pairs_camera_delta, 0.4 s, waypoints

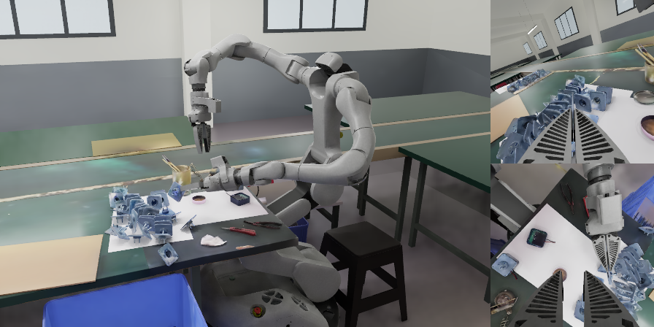R -172 -58 1815, 6 99 14, -54 15 -83, 38. L -245 100 1752, -90 19 38, 39 2 92, 2. Camera 827, 0 -94 -34

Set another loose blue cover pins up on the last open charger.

R: position x=-8 y=-4 z=-16 rotation rx=-0.3 ry=-0.3 rz=+0.6 grip=+1 | L: position x=+17 y=-17 z=+9 rotation rx=-11.9 ry=+2.3 rz=+9.2 grip=-2
